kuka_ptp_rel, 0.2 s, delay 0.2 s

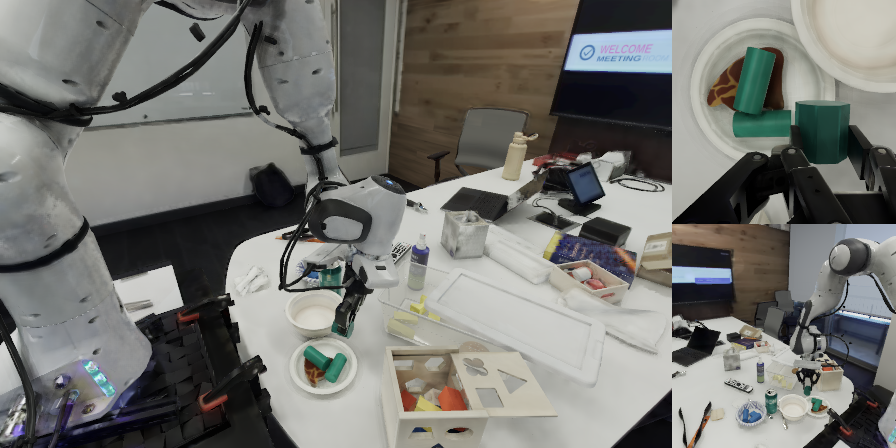R joints 3 37 -7 -132 24 156 32, 441 -33 97, -19 12 -98, 85 52 -10, 37. Camera 133 -493 636, 46 76 -46, 85 -52 0

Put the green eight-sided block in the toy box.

PTP_REL {A1 -1.02, A2 -2.32, A3 -2.03, A4 -0.19, A5 -0.06, A6 -1.53, A7 -0.55}
GRIP(0.0)
